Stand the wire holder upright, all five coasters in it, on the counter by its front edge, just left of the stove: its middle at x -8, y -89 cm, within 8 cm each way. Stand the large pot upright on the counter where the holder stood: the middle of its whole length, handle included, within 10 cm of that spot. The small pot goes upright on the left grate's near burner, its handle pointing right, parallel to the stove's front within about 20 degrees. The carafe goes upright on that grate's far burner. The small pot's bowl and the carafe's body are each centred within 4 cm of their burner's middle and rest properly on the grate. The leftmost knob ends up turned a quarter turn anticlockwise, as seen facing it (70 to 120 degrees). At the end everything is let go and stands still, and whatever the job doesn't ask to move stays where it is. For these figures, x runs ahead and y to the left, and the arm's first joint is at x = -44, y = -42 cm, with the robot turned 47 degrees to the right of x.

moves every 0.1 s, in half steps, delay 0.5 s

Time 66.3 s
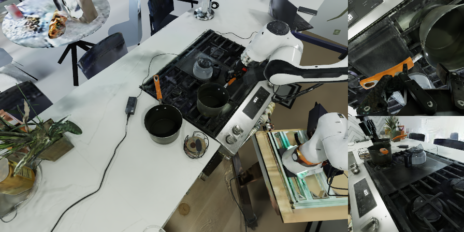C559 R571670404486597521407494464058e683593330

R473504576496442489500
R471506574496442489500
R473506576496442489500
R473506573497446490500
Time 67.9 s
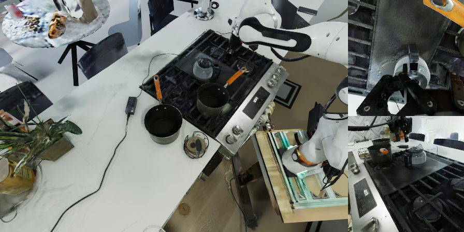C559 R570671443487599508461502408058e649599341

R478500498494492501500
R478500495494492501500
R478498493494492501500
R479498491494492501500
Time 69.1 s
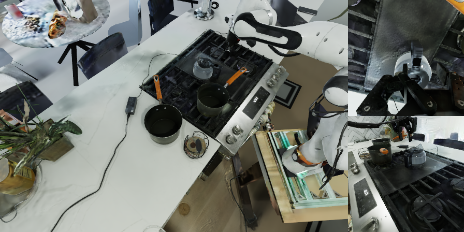C559 R567671447487599505466501406058e644602344

R501500496
R501500496
hold
hold
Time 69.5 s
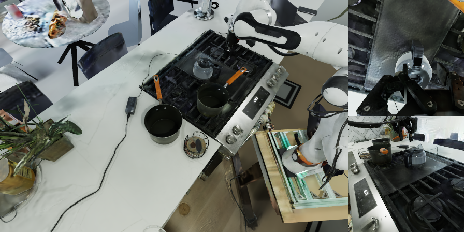C559 R567671447487599505466501406058e643602344

hold
hold
hold
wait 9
R493528502500508500500
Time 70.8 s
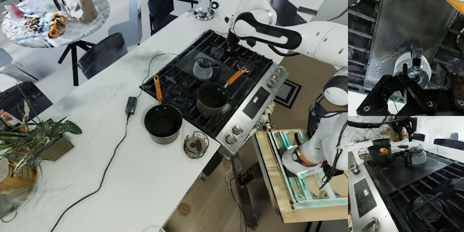C559 R567671447487599505467500406058e644602344

R487558500500514500500
R483584502500516500500
R482600503500516500500
R481600508501512498500
R480594512502508501500
R484566513
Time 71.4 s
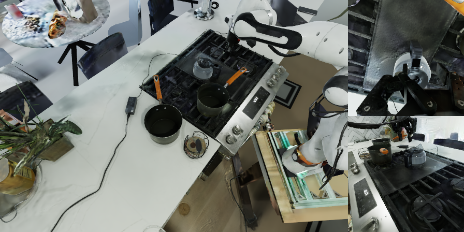C559 R567672446487599505466500406058e644602344

R486552514
R488542516
R489528514502502501460
R490520515502502501460
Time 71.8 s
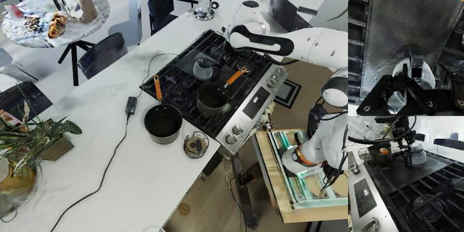C559 R566683445488599505461500408058e642602344

R492512517502502501460
R492508517502502501460
R493508515502502501463
R492508514502502501472
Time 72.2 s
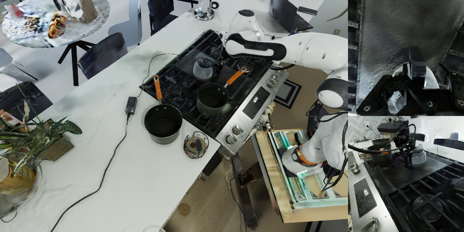C559 R565693445488599505460500409056e639604344

R492508514502500501473
R496508512500500500473
R496506512
R497506510
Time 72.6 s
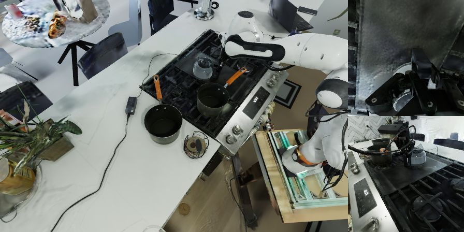C559 R565694445488599505459500409027e639604344

R498506506
R500506503
R501488498
R502470497
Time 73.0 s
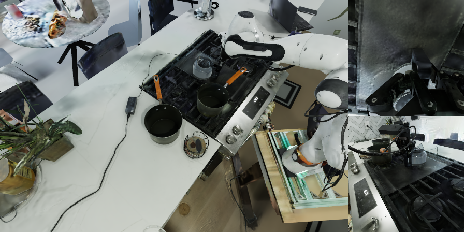C559 R564694446487599506458500409026e639604345

R504456495
R504442495
R505444497
R507450498
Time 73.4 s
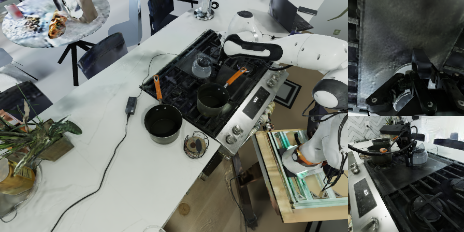C559 R563694448487599506459500409026e638605345

R509460495
R511468493
R511470493
R511470493
